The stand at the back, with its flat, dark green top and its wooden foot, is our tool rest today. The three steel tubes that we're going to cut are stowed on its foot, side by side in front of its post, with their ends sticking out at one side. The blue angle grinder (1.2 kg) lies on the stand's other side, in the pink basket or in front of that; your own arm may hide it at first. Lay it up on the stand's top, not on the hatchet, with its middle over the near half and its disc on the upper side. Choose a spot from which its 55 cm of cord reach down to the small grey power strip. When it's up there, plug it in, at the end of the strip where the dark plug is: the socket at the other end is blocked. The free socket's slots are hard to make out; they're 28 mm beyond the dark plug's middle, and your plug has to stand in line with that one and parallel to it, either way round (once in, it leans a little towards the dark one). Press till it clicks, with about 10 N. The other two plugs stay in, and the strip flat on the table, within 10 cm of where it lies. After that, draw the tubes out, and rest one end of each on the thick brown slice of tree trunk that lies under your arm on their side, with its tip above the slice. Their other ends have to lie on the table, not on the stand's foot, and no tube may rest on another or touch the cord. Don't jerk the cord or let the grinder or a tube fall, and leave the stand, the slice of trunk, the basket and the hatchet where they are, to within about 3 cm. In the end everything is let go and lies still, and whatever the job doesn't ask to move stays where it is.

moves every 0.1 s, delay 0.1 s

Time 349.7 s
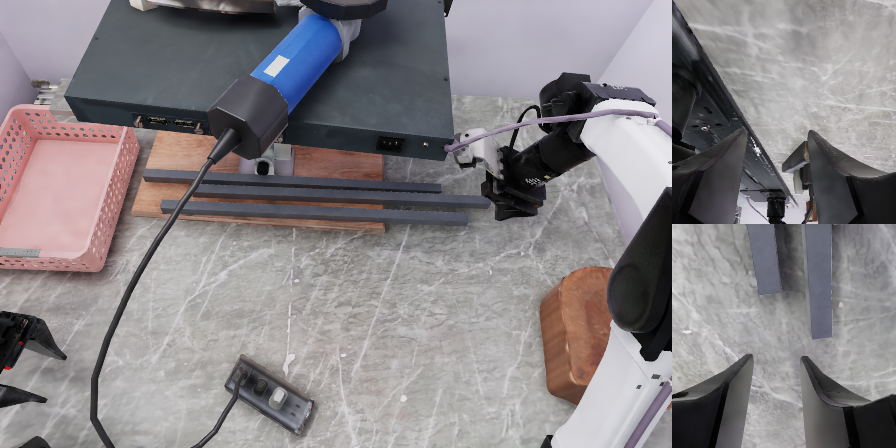C559 R578661354463592512513493599034 L421655280511599497517501599047

R497512489490489496500
R498509487491491497500
R498506486492493498500
R498503485493496499500
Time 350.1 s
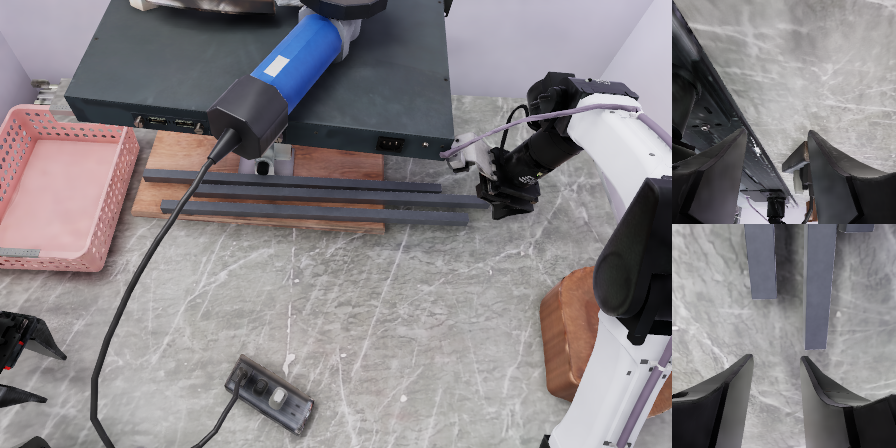C559 R578664355466594506504495600034 L421655280511599497517501599047

R498501486493497500500
R497501486493498500500
R497501486493498500500
R497502487494498500500
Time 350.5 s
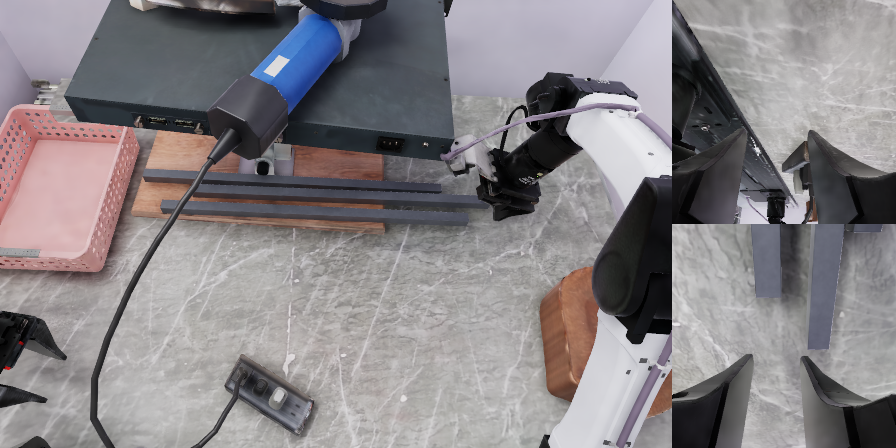C559 R578664355467594505502496600034 L421655280511599497517501599047

R498502490495499500500
R499501494497499500500
R500501497
hold
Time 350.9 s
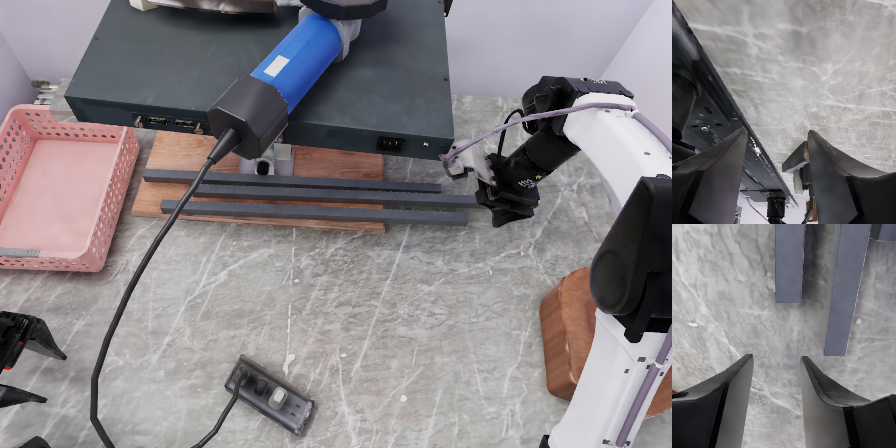C559 R577664352467594499501501600034 L421655280511599497517501599047

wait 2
R497508501
R493517500
R490525500
R489530501
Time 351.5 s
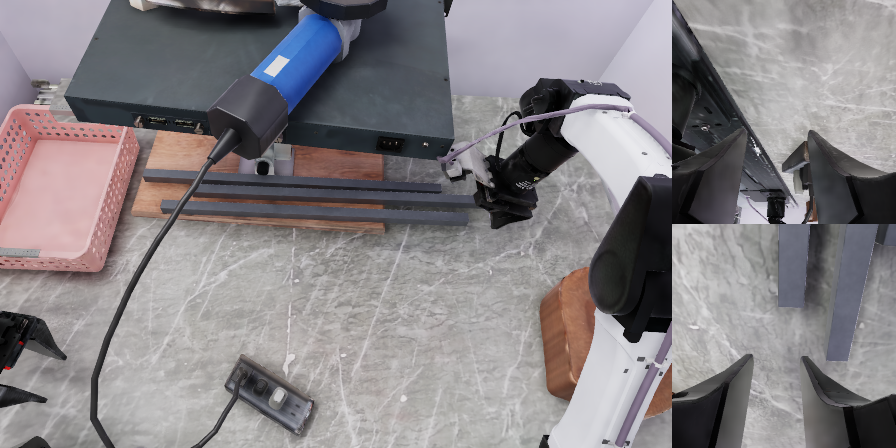C559 R576666351467594498500502600034 L421655280511599497517501599047

R492523510
R495516517502503500500
R496510518502503500500
R495504519503503500500
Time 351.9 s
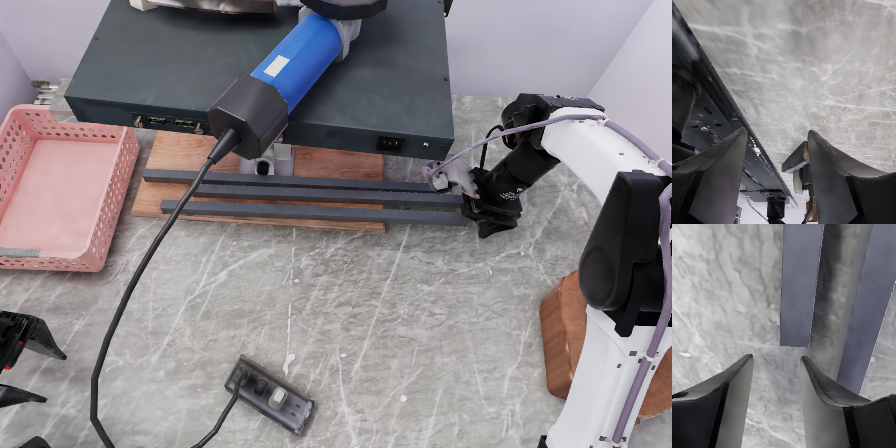C559 R574673352467594496498503600034 L421655280510599497517501599047

R490500512503503500500
R485499506502503501500
R483499502502503501500
R483499501502503501500
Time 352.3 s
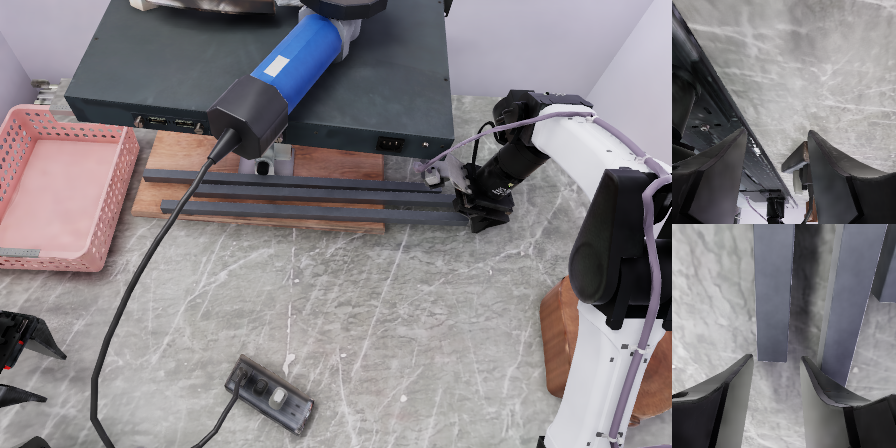C559 R571674354467594497498503600034 L421655280510599497517501599047

R486500500502503501500
R488499500502503501500
R490497501502503501500
R490495503503503501500
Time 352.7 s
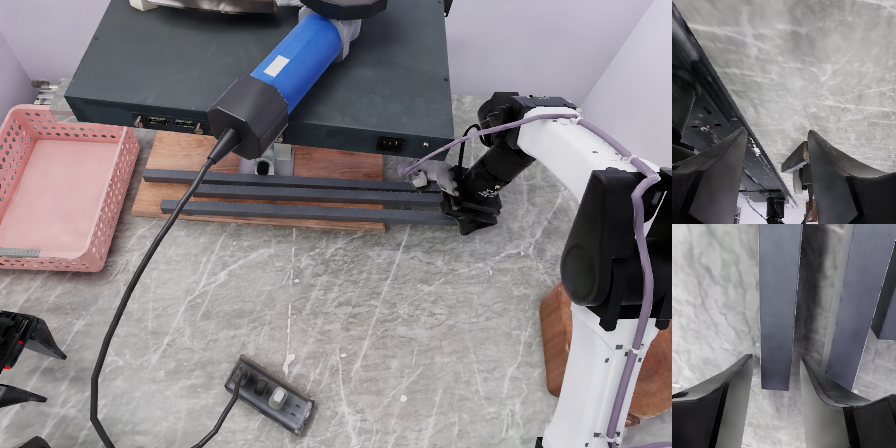C559 R566675353467594496498503600034 L421655280510599497517501599047

R490495502503503501500
R489495502503503501500
R492495502503503501500
R495494503503503501500
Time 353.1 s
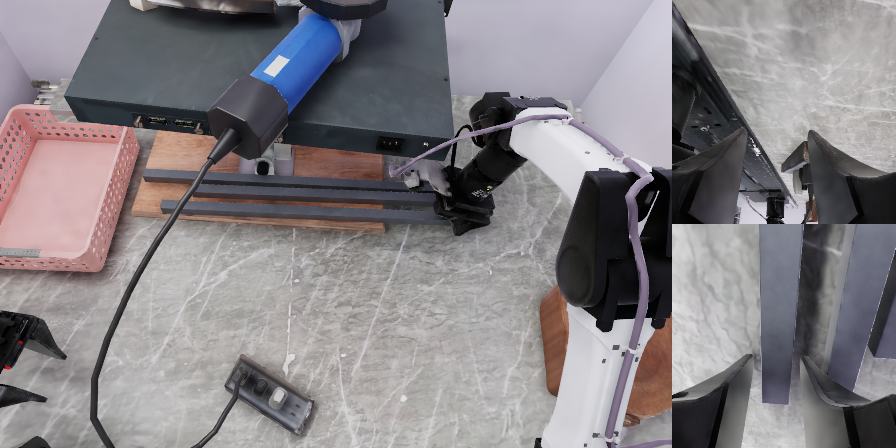C559 R564675353467594496498503600034 L421655280510599497517501599047

R498494503503503501500
R499494503503503501466
R499494503503503501466
R499494503503503501478
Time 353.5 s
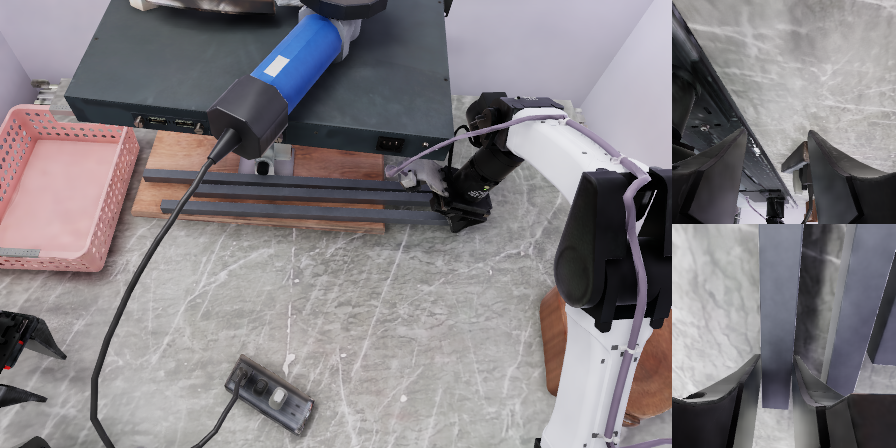C559 R563675353467594496499503600020 L421655280510599497517501599047

R499494502502502501482
R499494501502501501482
R499494501502501501482
R499494501
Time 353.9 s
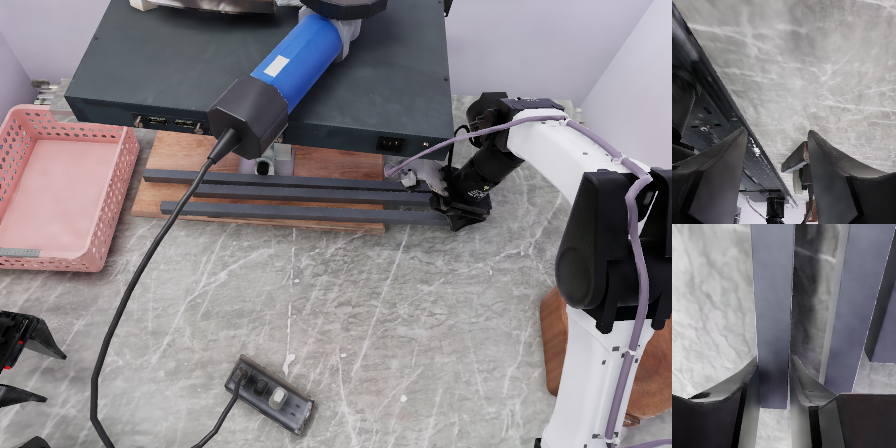C559 R563675354467594498500502600018 L421655280510599497517501599047

R499495502
R499495503
R499495503
R499495503
R499495503
R499495503
R499496503
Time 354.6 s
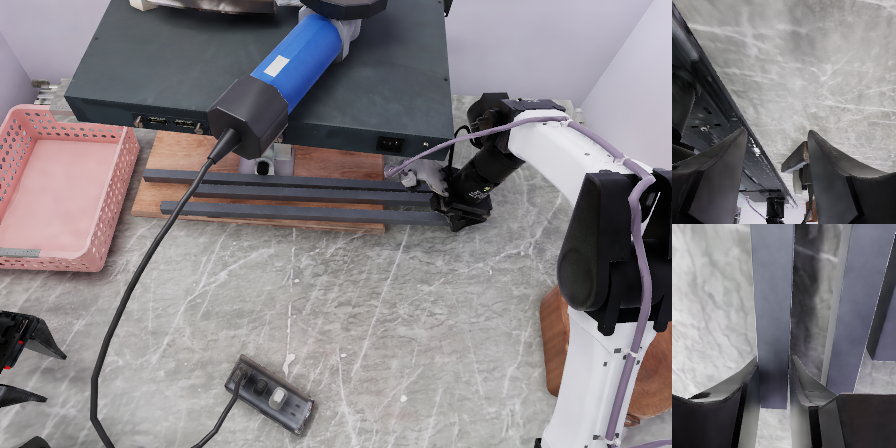C559 R563675353467594498501502600018 L421655280510599497517501599047

R499497502
R499498502
R499498502
R499498502
R499498502
hold
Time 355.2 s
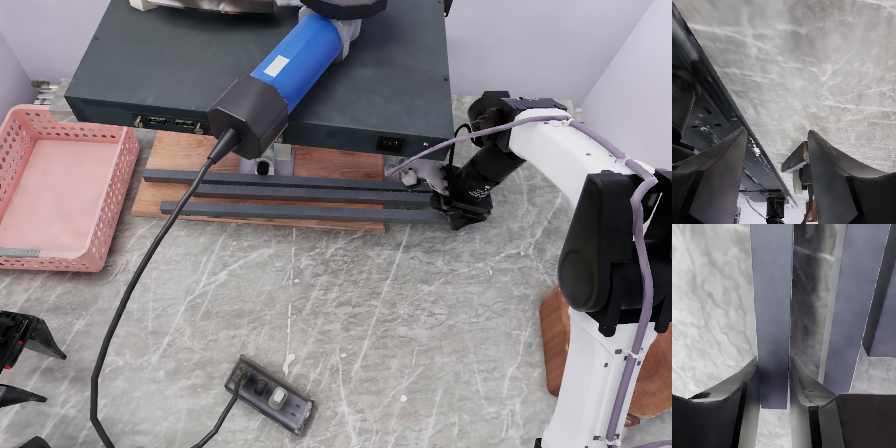C559 R563674354467594499501501600018 L421655280510599497517501599047

hold
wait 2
R511487495499501499490
R522474490
R531465479499501498490
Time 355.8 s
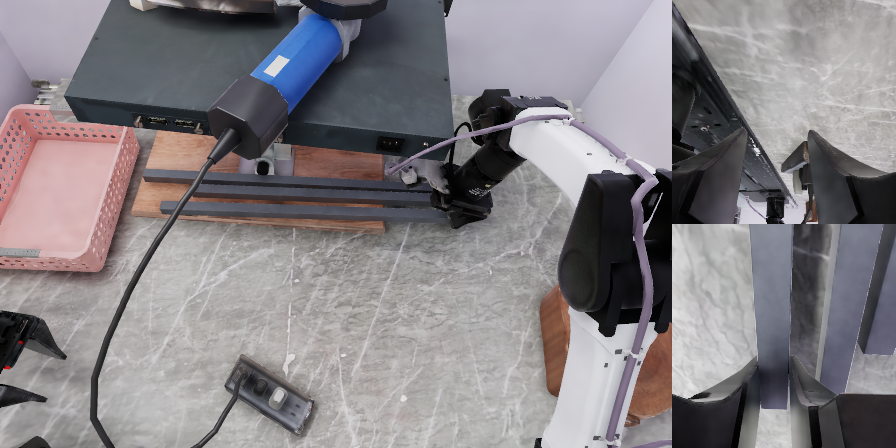C559 R563673354467594500501501600018 L421655280510599497517501599047

R539462469499501497490
R539471460498501496490
R535485452496500496490
R528497451494498496490
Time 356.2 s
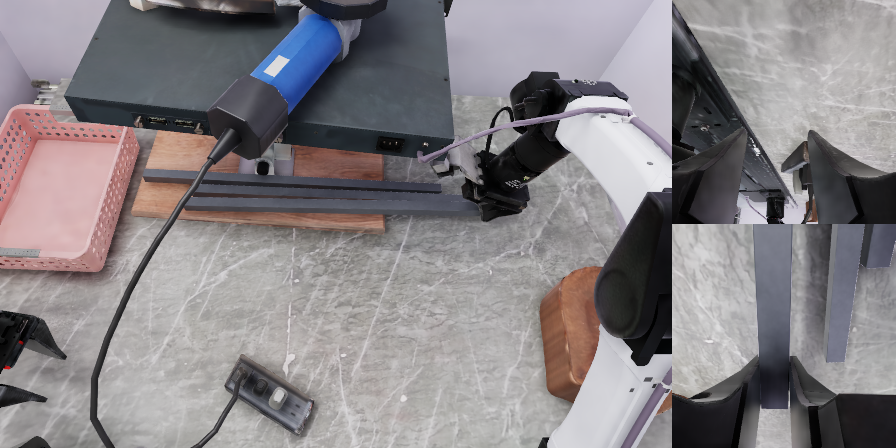C559 R572659348468595506506496600018 L421655280510599497517501599047

R526502451494497496490
R526503452494496495490
R528502451495496495490
R529501451495496495490
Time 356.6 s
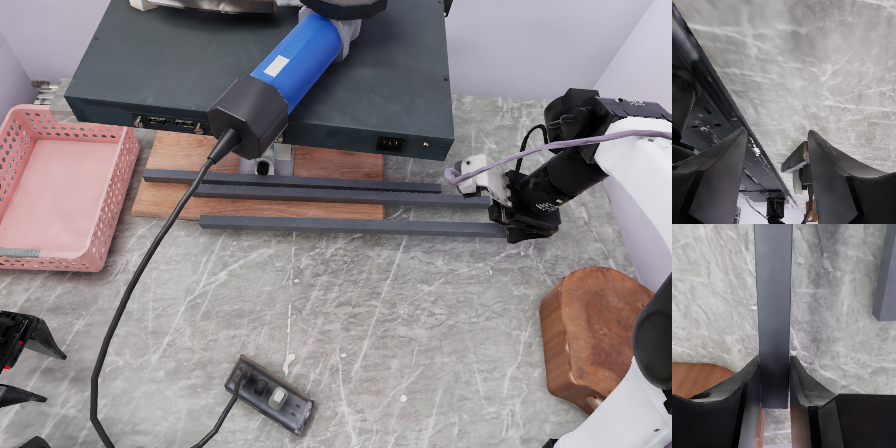C559 R579655336469595506509497600018 L421655280510599497517501599047

R529502450494496495490
R529503449493496494490
R528504448493496494490
R528504447492496494490
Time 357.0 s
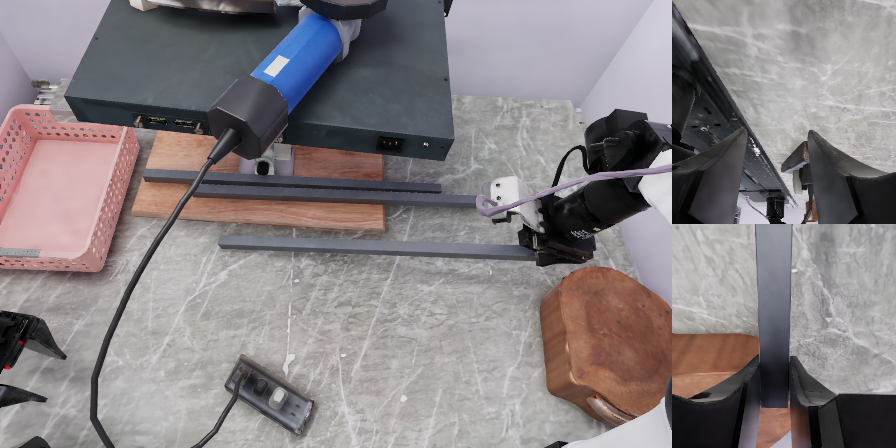C559 R586651325472595509512494599018 L421655280510599497517501599047

R528504447492495494490
R528504446491495494490
R528505445490495495490
R527506445489495495490
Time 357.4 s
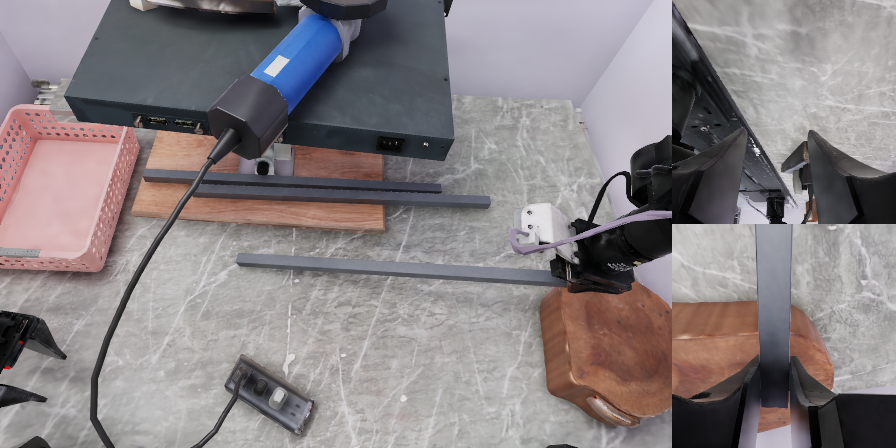C559 R593647313475596512514492599018 L421655280510599497517501599047

R525508446489495495490
R522510450489494496490
R519512454489493496490
R515513463488492497490
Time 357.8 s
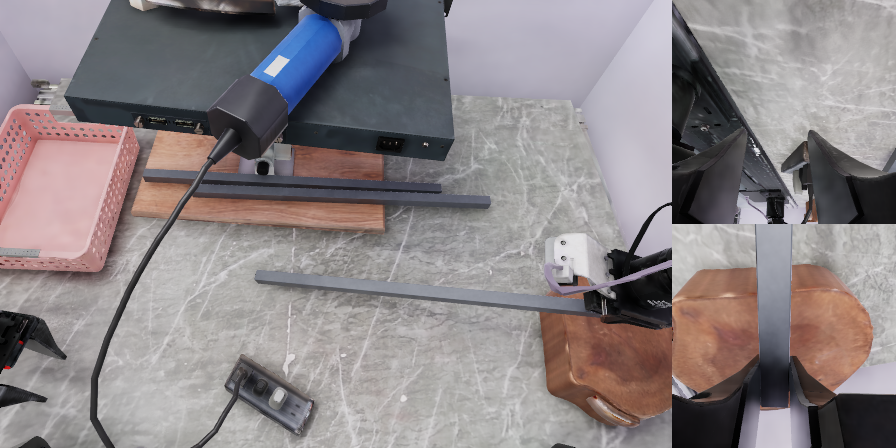C559 R600645301478597513517490598018 L421655280510599497517501599047

R510521471488492498490
R507526477488492498490
R505530479488492498490
R506527482489492498490
